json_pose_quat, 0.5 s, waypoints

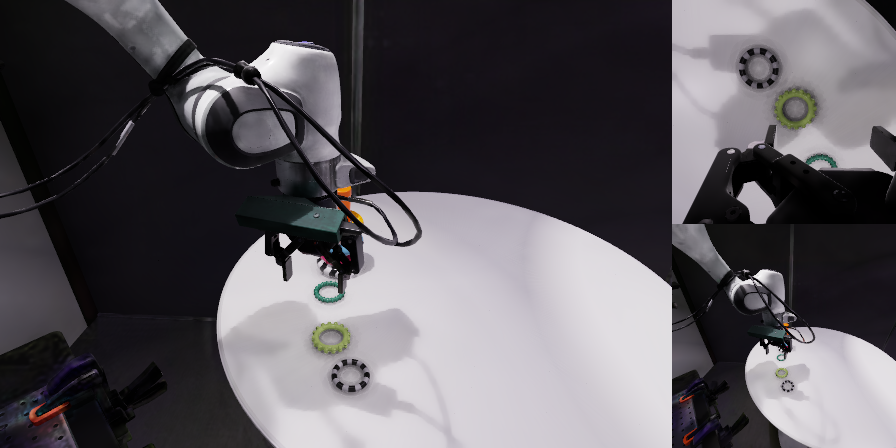R 501 -99 123, -1 -1 -100, -43 90 0, 88. Camera 186 -479 509, 60 63 -49, 72 -70 -1
{"arm": {"position": [0.501, -0.099, 0.123], "rotation": [0.006, 0.220, -0.976, 0.003], "gripper": 0.088}}

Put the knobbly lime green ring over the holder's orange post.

{"arm": {"position": [0.520, -0.112, 0.034], "rotation": [0.003, 0.220, -0.975, 0.002]}}
